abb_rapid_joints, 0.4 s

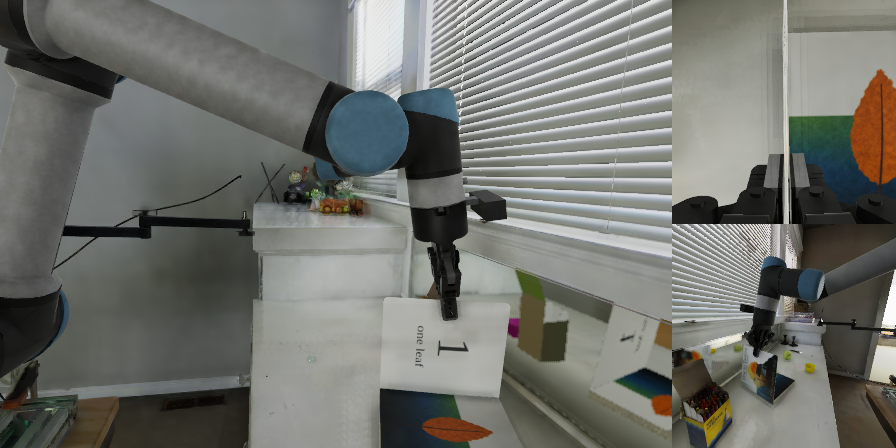R joints -194 -73 94 -122 -85 8, 653 -1 171, 20 4 -98, -35 -93 -11, 3. Camera 347 -496 354, 26 96 -12, 97 -26 2
MoveAbsJ [-193.9,-72.7,94.2,-122.0,-84.9,7.9], vmax, fine, tool0;
g_MoveTo 2.9;

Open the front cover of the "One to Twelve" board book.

MoveAbsJ [-190.4,-74.4,95.5,-121.1,-93.4,1.1], vmax, fine, tool0;
g_MoveTo 0.4;
